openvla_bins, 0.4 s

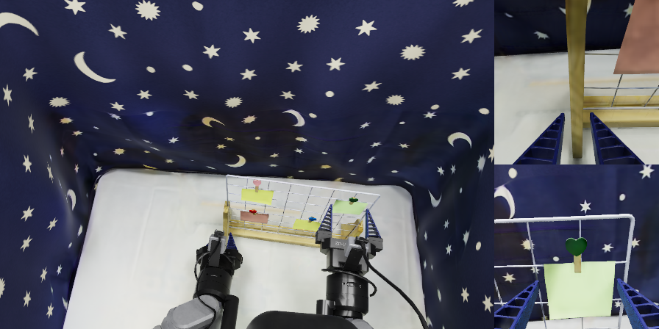R 241 108 982, 13 -90 42, 99 13 -3, 84. L -64 201 1192, 11 -61 78, 99 12 -5, 30. Camera 1230, 2 -45 -89

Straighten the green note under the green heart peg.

131 159 112 127 129 127 229 123 152 99 128 127 128 127
